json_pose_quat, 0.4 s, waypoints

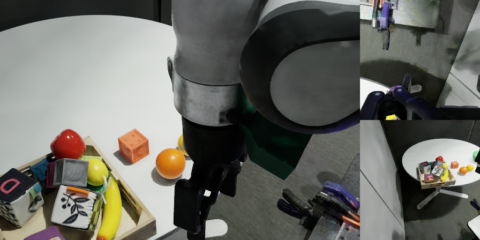R 280 224 346, -11 11 -99, -9 99 12, 88. Camera 121 525 824, 42 -60 -68, -82 -57 0
{"arm": {"position": [0.280, 0.224, 0.346], "rotation": [0.052, 0.049, -0.996, -0.056], "gripper": 0.088}}

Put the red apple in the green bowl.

{"arm": {"position": [0.330, 0.209, 0.330], "rotation": [0.048, 0.026, -0.997, -0.053]}}
